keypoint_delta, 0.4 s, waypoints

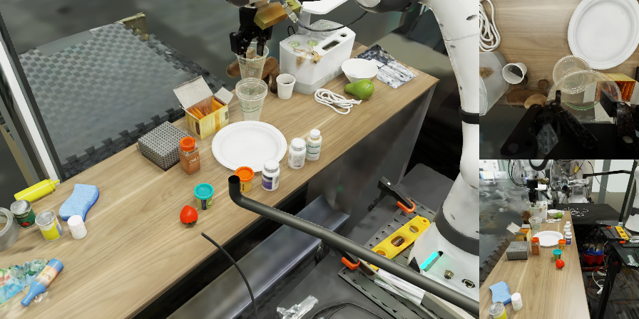R 30 688 1107, 0 100 1, -74 1 -68, 57. Camera 912, 0 70 71, 100 0 0

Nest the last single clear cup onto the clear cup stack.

R502498498502501502495501496
